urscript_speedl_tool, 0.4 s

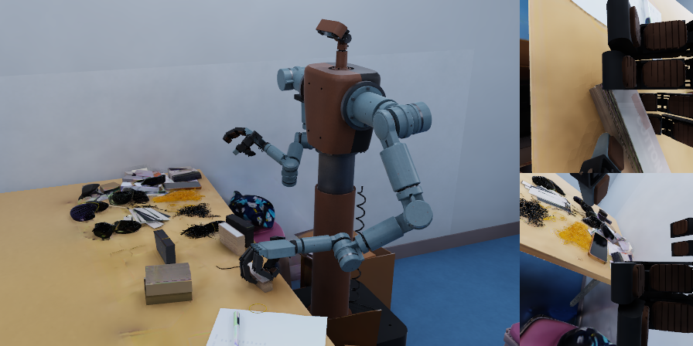R -113 711 2256, -74 61 -28, 35 0 -94, 100, tips -76 -56 119, -104 -169 115, -80 -183 111, -14 -81 61, 5 -92 53. L -6 873 1453, -4 99 -16, -81 -13 -57, 31, tips -72 79 103, -76 124 112, -50 126 108, -12 83 61, 8 92 53. Camera 893, 0 34 94, 100 0 0

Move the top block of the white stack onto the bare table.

speedl(in_tool([0.000, 0.000, 0.000, 0.00, 0.00, 0.00]), a=5) # right
rq_move(79) # right
set_thumb([0.000, 0.000, 0.000]) # right
set_index([0.000, 0.000, 0.000]) # right
set_middle([0.000, 0.000, 0.000]) # right
set_ring([0.000, 0.000, 0.000]) # right
set_little([0.000, 0.000, 0.000]) # right
speedl(in_tool([0.001, 0.000, 0.000, 0.00, -0.01, 0.00]), a=5) # left
rq_move(165) # left
set_thumb([-0.001, -0.007, 0.006]) # left
set_index([-0.005, 0.012, 0.003]) # left
set_middle([-0.012, 0.033, 0.010]) # left
set_ring([0.000, 0.000, 0.000]) # left
set_little([0.000, 0.000, 0.000]) # left
